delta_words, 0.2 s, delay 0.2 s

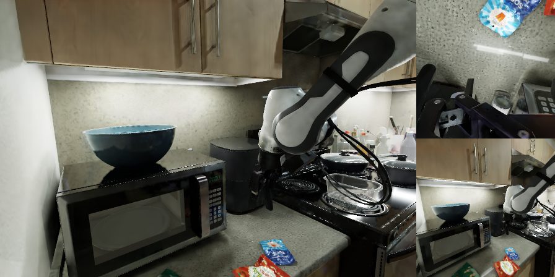R 173 286 627, -9 97 24, -75 9 -66, 88. Camera 468, 0 15 99, 100 3 0

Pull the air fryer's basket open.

R right 42 up 17 away 48 tipaway 1 cw 2 tipleft 4
